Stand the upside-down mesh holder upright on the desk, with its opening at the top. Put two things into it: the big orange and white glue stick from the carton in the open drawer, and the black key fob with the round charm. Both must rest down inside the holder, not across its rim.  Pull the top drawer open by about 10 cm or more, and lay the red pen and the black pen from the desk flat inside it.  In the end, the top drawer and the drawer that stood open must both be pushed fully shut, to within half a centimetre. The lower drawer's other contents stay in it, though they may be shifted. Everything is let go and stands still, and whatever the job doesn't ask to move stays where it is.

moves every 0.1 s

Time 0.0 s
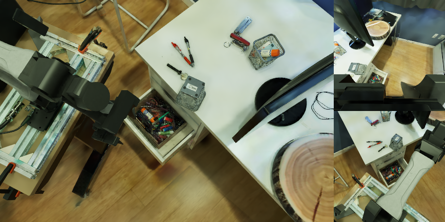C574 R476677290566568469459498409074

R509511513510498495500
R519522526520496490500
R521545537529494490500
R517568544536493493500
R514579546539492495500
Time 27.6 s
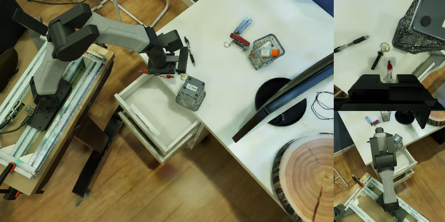C574 R492746363524597498487501401009

R505494474505563485492
R508498473505563483492
R510507470504561483492
R510515468503558483492
R507530468500542489492
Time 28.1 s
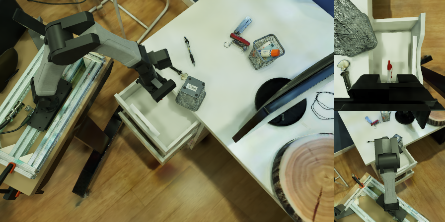C574 R486757351523595481422506437009

R502545468497526496492
R504554475496510500492
R504554481496500503492
R508541489497497500492
R516529495498497497492
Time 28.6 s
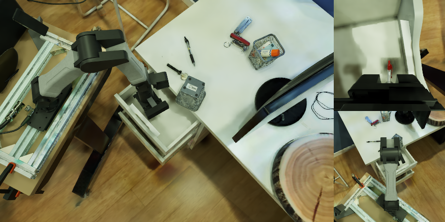C574 R479780343511596475415496447009

R523516499498499494492
R524510500499500493492
R522502499499500494492
R519497499498500494492
R518495498498500495492
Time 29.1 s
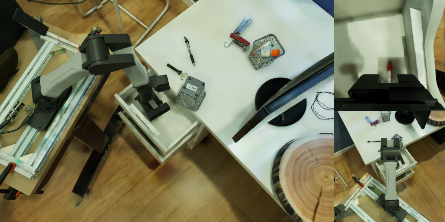C574 R480786343512596476416497446009

R517495498498501495492
R517495498498501495492
R517495498498501495492
R515495498498501496492
R509496497498501497492
R503497497
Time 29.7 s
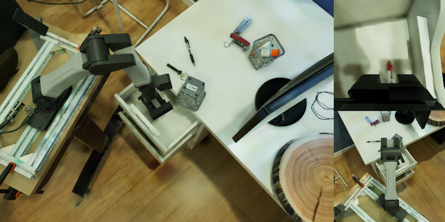C574 R485786344516595475416500446009

R499498497
R498498498
R498498499
R498498499
R498498500
R498498500
R498498500
R498498500
R498498500
R498498500
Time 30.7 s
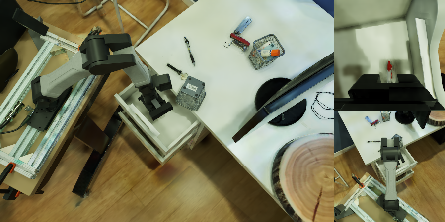C574 R485786343516595474416499446009

R499498500
hold
hold
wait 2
R501498501
R501498501501500499514
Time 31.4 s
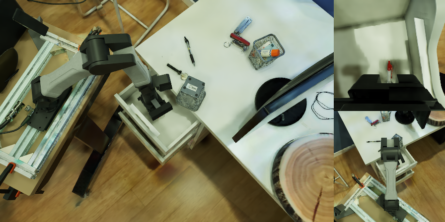C574 R484786343516595474416499446009

R501499501501500500512
R500499501501500500511
hold
hold
hold
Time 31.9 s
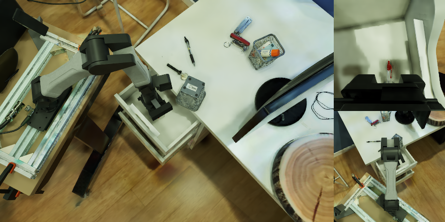C574 R484786343516595474416499446019

hold
R498485499500503500500
R496469497499506500500
R493449500498508498500
R493437503497508496500
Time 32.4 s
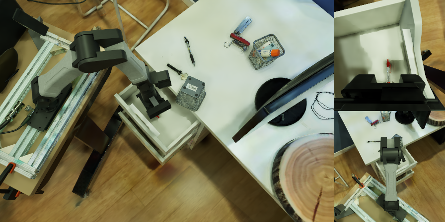C574 R484774343517595474413502451019

R496433511497494498500
R499434519496479501500
R509443530497462503507
R519448536497450504507
R529457538498443503507
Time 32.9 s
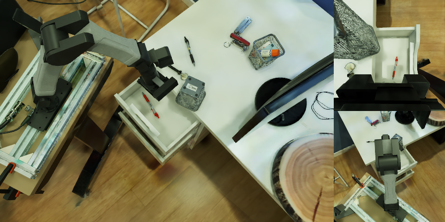C574 R490749351528594479431504427027

R529463538498439503500
R524473536497436504500
R521481534497435505500
R520492533496435504505
R517504531495434504505
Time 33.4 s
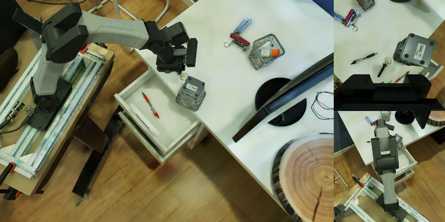C574 R504733363539592502496504400031

R515512531495434503505
R516514532496434502500
R521514534498434498500
R523514536499434495500
R523516537500434492500
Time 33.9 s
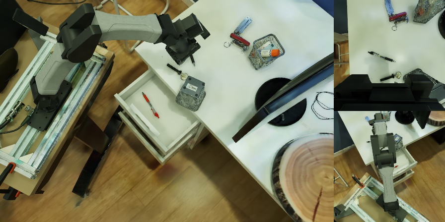C574 R513733371534591524558500419034

R523518538501435490500
R521521538502436488500
R519523538503437487500
R514525535504444488500
R510527532504451489500
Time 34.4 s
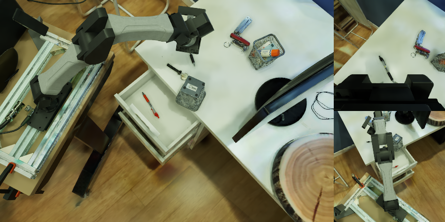C574 R524735382521584549597486481034

R504528524504464493500
R501527518503474497500
R499523512502484499500
R499520509501489500500
R498518508500493501500
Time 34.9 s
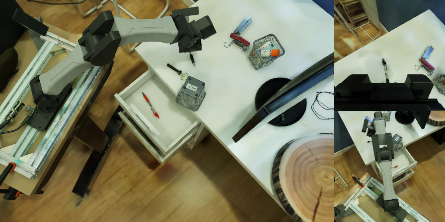C574 R526738386514582556598481504034

R498518507500495502500
R499518507500496502500
R499519506500496502500
R497518504500497502500
R496513502
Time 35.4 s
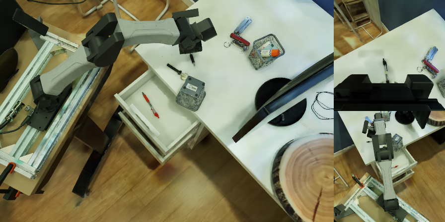C574 R526742387511582556598482508034

R498504502
R499499503
R500499502
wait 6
R500501503
R500504505
R501505506
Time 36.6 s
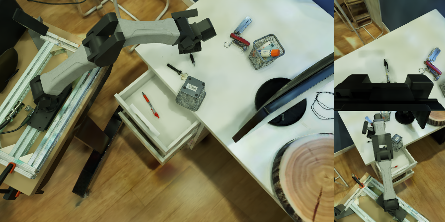C574 R525743388509582557598482509034

R502507507500499500500
R503509507
R504510506
R503509506501500499500
R504506507
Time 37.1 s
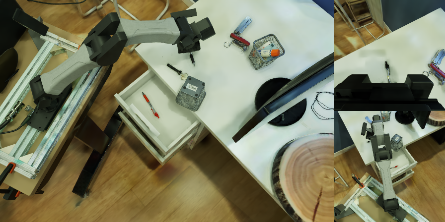C574 R524746390508582556598483511034

R506506508
R505506507
R505509504
R505510502
R506510501
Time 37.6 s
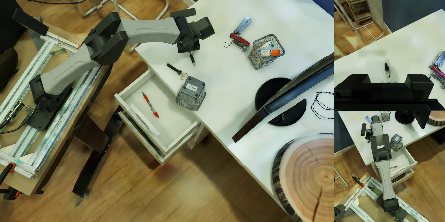C574 R524747392508582557598482512034

R506511501
R504513500
R503515500
R503516500
R502517499
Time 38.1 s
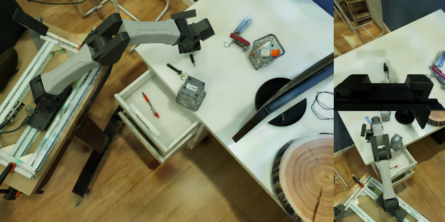C574 R526750392509581557597481512034

R500518499
R500518499
R500518498
R500500500500500500500
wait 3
R500502500500500500478
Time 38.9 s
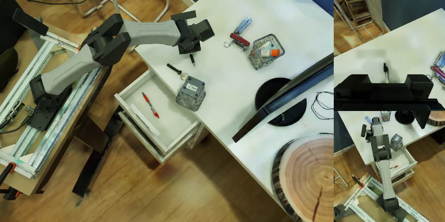C574 R526751392509581557597481512029

R500504500500500500478
R500503500500500500476
R500503500500500500490
R500503500500500500491
R500503500500500500491
R500503500
R500503500
R500503500
R500503500
R500503500
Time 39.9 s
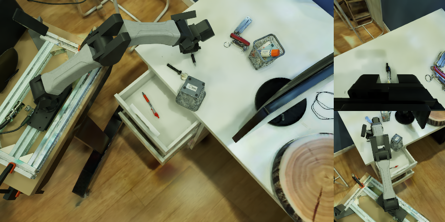C574 R526751393509581557597481512009

R500503499
R499503499
R499503499
R498503499
R498503499
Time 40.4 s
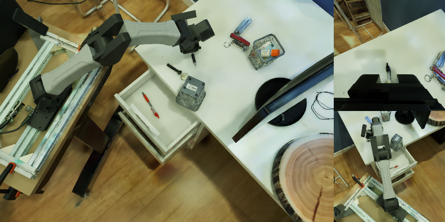C574 R526751393510581558597480512009

R498503499
R498503499
R498503499
R498502499
R498502499
R498502499
R498502499
R498502499
R498502499
R498502499
R498502499
R498502499
R498502499
R498502499
R498502499
R498502499
R493490497499501503491
R488478495498501506491
R496467493497514506491
R504456492497527505491
R501452488495541507491
R498448485494550507492
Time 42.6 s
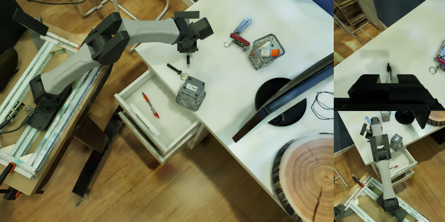C574 R522751391511585551599493491009

R493445480494555506492
R494442477495558504492
R496442475497560500492
R498443474498561497492
R497446473498562494492
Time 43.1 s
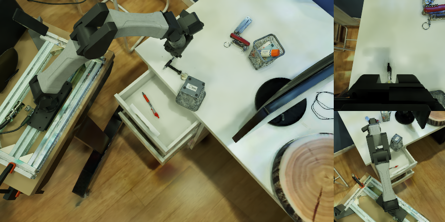C574 R508745381519594527574504433009

R499449474499562491492
R499453474500562488492
R499456473500562486492
R500462472501563483492
R502467471501563481492
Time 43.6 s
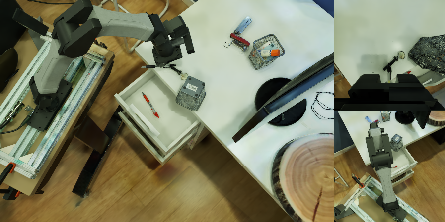C574 R495742369526597499513495401009

R505476469501562478492
R509483467501562475492
R512496464501561473492
R515505461500559471492
R518515459499554470492
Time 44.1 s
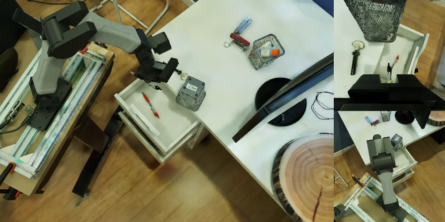C574 R482752354525592471448487415009

R521521459498549470492
R523530464498541471492
R523540467498536474492
R519543476499527478492
R519540484499520481492
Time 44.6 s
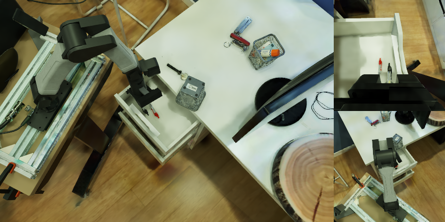C574 R474773340519586453417489445009

R527530493500513482492
R533523499501509484492
R534515501501506486492
R535509502501505487492
R536502505502504488492
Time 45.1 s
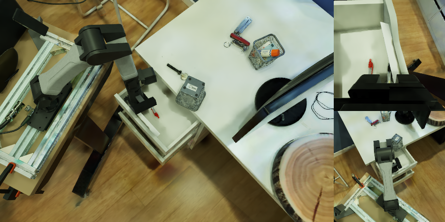C574 R471786337518584449414489451009

R536496506503503488492
R536495506503503488492
R536495506503503488492
R536495506503503488492
R535495506503503488492
R536495506503503488492
R536495506503503488492
R536494506503503488514
R535495506503503488512
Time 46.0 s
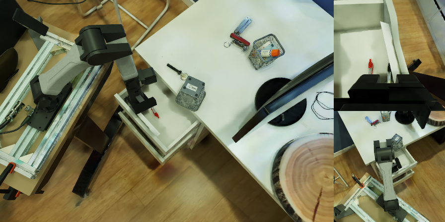C574 R471786337518584449414489451016

R536495506503503488511
R535492506503503488500
R533492505503503489500
R527492504502503491500
R513494502501501495500
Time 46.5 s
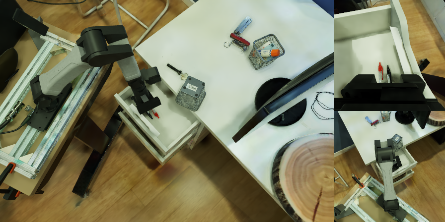C574 R480786339525584451412499453020

R499485500499501502500
R492476500497501506500
R495460503497500506500
R503447507498499504500
R507444513503496502500
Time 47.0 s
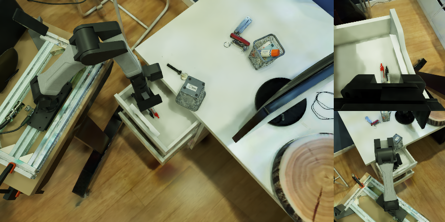C574 R481777339523584451411498455020

R505447519508493503500
R490459511518489510500
R476469502527486518500
R464476481532483519490
R454479464534480518490
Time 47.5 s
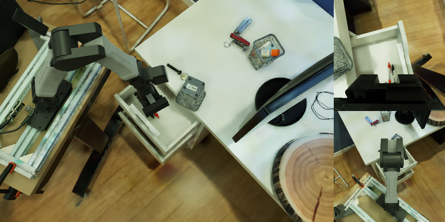C574 R484762336522594473413506450009

R453486459534477508493
R462489463534474496500
R473504471531477485494
R483516475528480477500
R489527489524484474500
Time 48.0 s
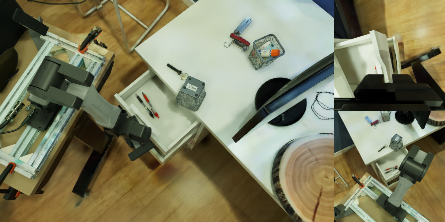C574 R471763313529595510419530449000

R487535501522486476500
R484528513518488483500
R487518518514490487500
R496504515508492490500
R499499512505493492500
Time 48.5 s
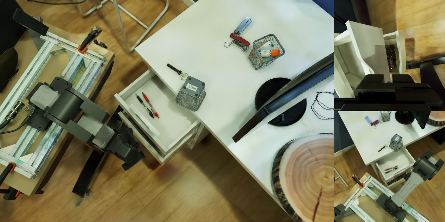C574 R466774312541587528428549452000

R497497511504495495500
R494498511504496498500
R491499511504496499500
R490499512504496500500
R491500510504497501500
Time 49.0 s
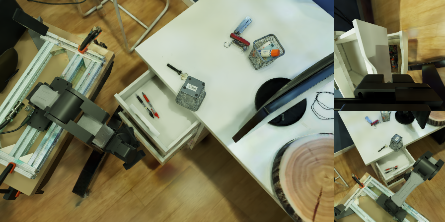C574 R466774314544585530431553450000

R494500507503498501500
R496500504
R497500502
R497501502
R497501501
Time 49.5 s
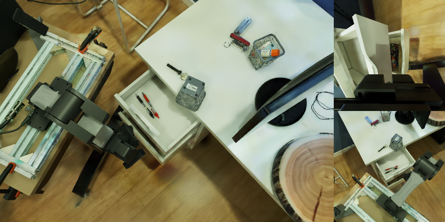C574 R465774315544584532432554450000

R497501501
R498500501
hold
hold
hold
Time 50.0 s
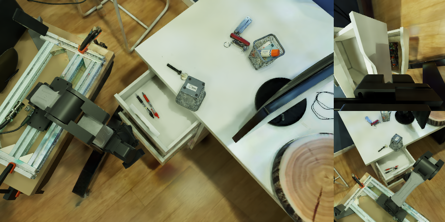C574 R465774315542584533432554450000

hold
R510507503500502496500
R520514507502503492500
R523515510502502492500
R525510512501501493500
R532501509500501492500
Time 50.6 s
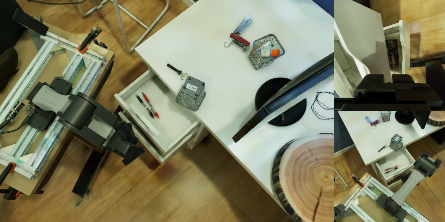C574 R464779320542583536430555454000

R536498506499501491500
R542496506500502488500
R546494509502503485500
R553493518505503482500
R562492526508502478500
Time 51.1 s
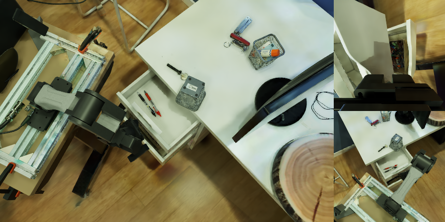C574 R470781323547581536431559457000

R569490534509501476500
R571487538510500475500
R571484539510501476500
R569483538510501477500
R566484537510501479500
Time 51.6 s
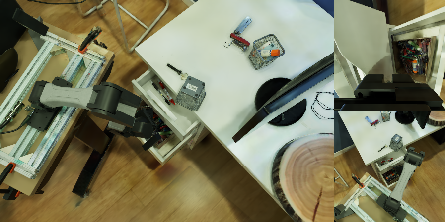C574 R486784337558569544441572464000

R564485537509501480500
R556486533506500483500
R548487529504500485500
R539488522502501488500
R533488516501502490500
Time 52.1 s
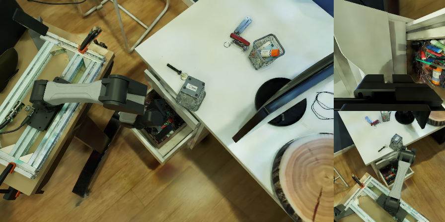C574 R499784349564558550451581469000

R530488513501502492500
R530488513500502492500
R531487515500501492500
R533487516500501491500
R529487513500501492500
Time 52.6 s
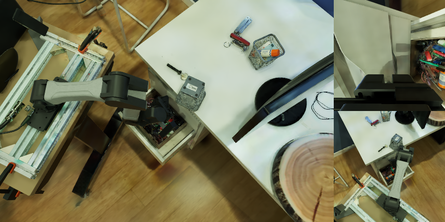C574 R503784352565557550452582469000

R526487510500501492500
R522487506500501493500
R520488505500502493500
R520488505500502493500
R520488505500501493500
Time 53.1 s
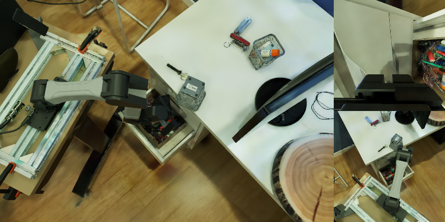C574 R504784353565557550452582469000

R520488504500501493500
R518488503500501493500
R515489501500501494500
R513490499500501495500
R513490500500501494500
R502483493501499490500
R492477486502497486500
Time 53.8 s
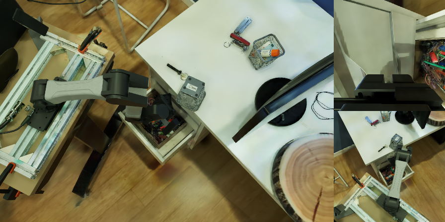C574 R506784355566556550453583469000

R479479474501499487500
R465485466501501491500
R466497462491506498500
R474502465483510501500
R486488474473512498514
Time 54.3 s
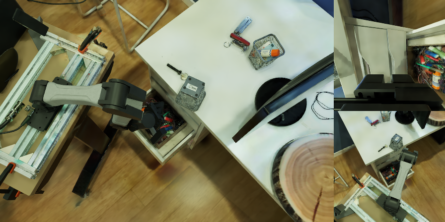C574 R497781343574554541456584468000

R496470478466513495512
R502450480461513490529
R505442478460514487514
R502439475460516486527
R498441472461518487516
